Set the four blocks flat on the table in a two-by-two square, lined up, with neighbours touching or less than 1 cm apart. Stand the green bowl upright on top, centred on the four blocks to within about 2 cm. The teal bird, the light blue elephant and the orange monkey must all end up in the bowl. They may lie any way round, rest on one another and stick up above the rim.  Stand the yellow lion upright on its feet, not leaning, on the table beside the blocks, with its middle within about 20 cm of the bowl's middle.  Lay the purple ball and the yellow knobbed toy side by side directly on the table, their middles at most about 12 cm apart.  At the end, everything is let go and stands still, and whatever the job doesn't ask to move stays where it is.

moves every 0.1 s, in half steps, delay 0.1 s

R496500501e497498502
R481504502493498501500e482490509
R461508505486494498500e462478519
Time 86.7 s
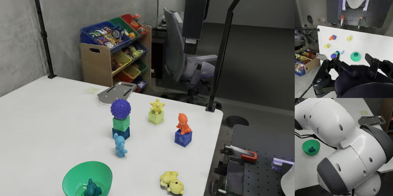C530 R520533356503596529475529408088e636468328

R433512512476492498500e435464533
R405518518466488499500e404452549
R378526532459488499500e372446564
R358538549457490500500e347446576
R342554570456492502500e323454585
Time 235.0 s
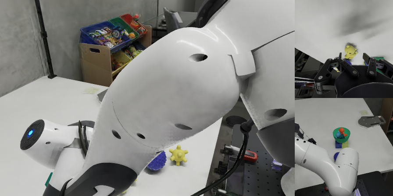C530 R473649375536585538428500569076e534521306

hold
hold
hold
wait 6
R503512500500504500500
R505522504502508499500
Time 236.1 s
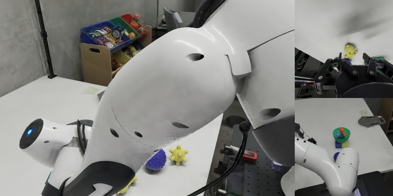C530 R473649375537585538428500570076e534522307

R513540513502508499500
R516554521502506499500
R517556525
R511552524
R505546519
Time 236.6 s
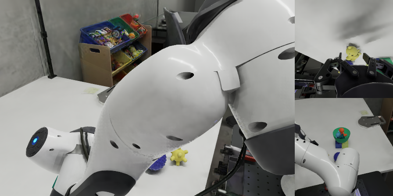C530 R478656378541583538431501572076e532526307

R499540516498500507500
R495530509498502507500
R491522505496502508500
R488514501496502508500
R487512500496500508500
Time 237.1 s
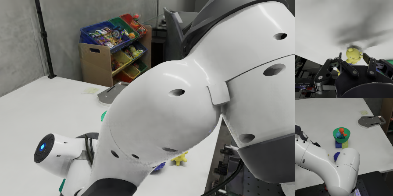C530 R479659380542582539431501572076e531529308

R487512500496500508500
R488512501496500508500
R491510502496500505460
R497506502497500502460
R500502503498500501460
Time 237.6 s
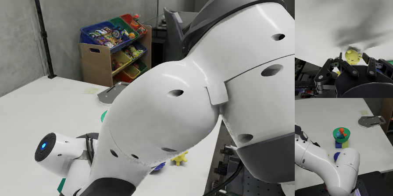C530 R478661380539584538432499573059e531529309

R498500501498498501460
R500500500499498498460
R502500499499498498460
R502500499500500500460
R502500499500500500460
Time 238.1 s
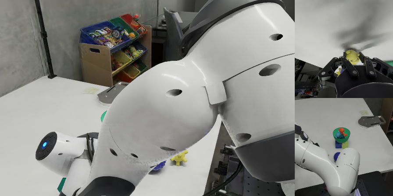C530 R478661380539584537431500572052e531528309

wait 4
R502488499
R502476499
R502454499
R502434499
R506426498
R514426495
R523440490
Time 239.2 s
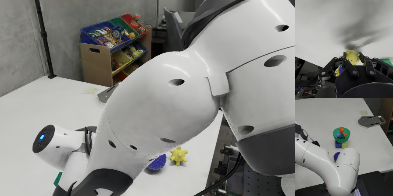C530 R474654381536585537431498572051e532526309

R527456489499500493490
R528466491501500492490
R526472495502500493490
R525474496502500493490
R523472497502500493490
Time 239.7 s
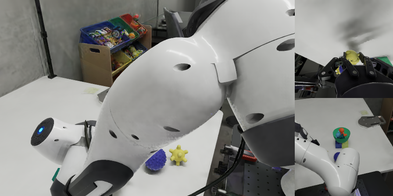C530 R476652380537585537431499572051e533523308

R520474497502500493490
R513480497
R506488498
R503496500
hold
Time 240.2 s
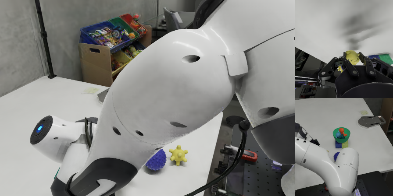C530 R478649380539584537431500572051e534521307

R500504503
R497504502
R496504501
R496504501
R496504501
R496504501
R496504501
R496504501
R496484501
R496462501
R501426507494498505490
R506392508485494507490
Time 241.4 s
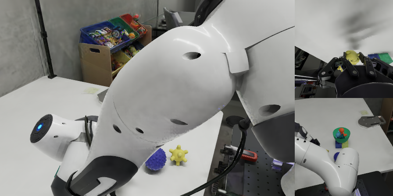C530 R477646381538584539430499572051e535517308

R523392513470486511490
R535402516458480515490
R547430524450478521490
R551454529447476523490
R551472533444476526490
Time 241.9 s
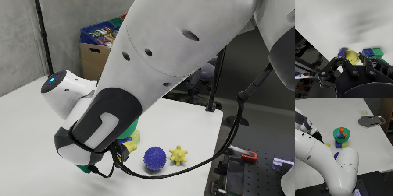C530 R481630390528593524422508562051e539500317

R546482533444476526490
R540488532444474529490
R536488533445474530490
R533488535448474531490
R532488538451476531490
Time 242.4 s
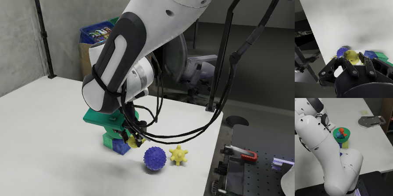C530 R489628399517599498413516547051e542488336

R532490541452476532490
R532492538451476531490
R532494538449476529490
R529492541451476528490
R521494547451476528490
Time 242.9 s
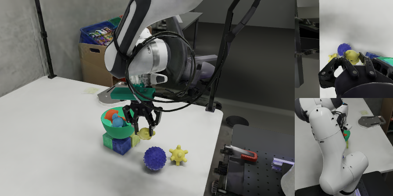C530 R499628409505595470405514530051e546484357

R518498549454476528490
R516506553454476528490
R516518556454476526490
R513528556454476526490
R511534557454474526490
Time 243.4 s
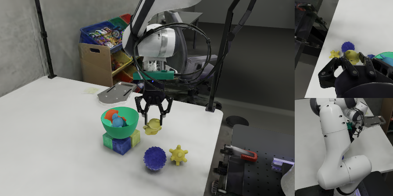C530 R507624419498582443401506512051e547491376

R510544555454474526490
R510550555454474526490
R507564551456474524490
R507576548457474523490
R504588538464478518490
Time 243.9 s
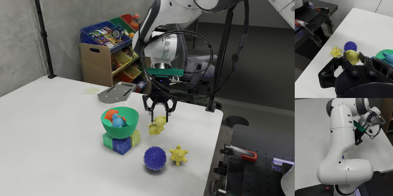C530 R512631428496561421400491498051e548511396

R501590530471480515490
R496574521482484509490
R493562513491488507490
R489550509494490505490
R489534506496492505490
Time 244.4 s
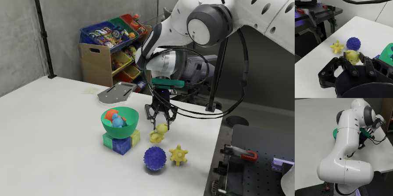C530 R513642431499553415401487493051e549528405

R491532505498494504490
R494532505498496504490
R495532504
R497526502
R496528501
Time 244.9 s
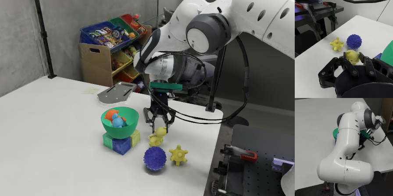C530 R512645431500553415401487492051e549533406

R496528501
R494530499
R494530499
R496526501
R494520502
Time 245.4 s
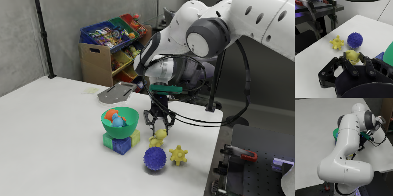C530 R512648431500552415401487491051e550535407

R494516502
R493514501
R493512501
R494512499
R496512498
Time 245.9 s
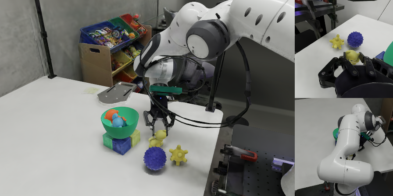C530 R512649431500552415401486491051e550536407

R497508500
R497506500
R497506500
R497506500
R497506500
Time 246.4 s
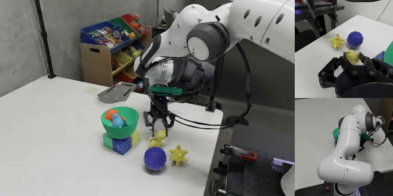C530 R512650432500551414401485491051e550538408

R499506498
R499506498
R499506498
R499506498
R497506500
R497506500
R497506500500500500525
R497506500500500500525
R497506500500500500525
R497502500500500500519
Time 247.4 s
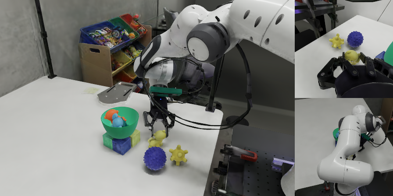C530 R512651431500551414402485491067e550539408

R500494503502502499509
R501488507
R499486506
R501486504
R502488503
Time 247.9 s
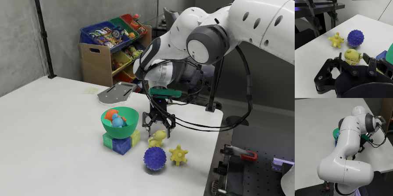C530 R511652431500552414402485490076e550540408

R501490502
R503492498
R502494493
R503484508
R503472523
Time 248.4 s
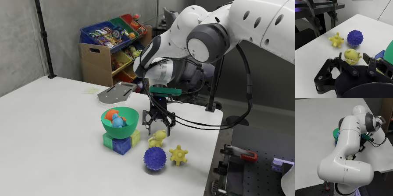C530 R511650432500552415402485491076e551538408

R501440547
R500412568
R502386567
R504372558
R507388538
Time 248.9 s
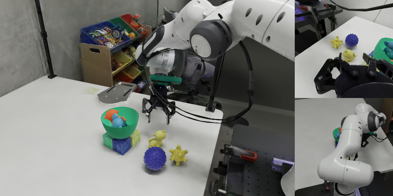C530 R511635442497552415401484494076e554535410

R506408524500494497500
R509448511499492496500
R511478501499492496500
R513498497498492494500
R515504496498494494500
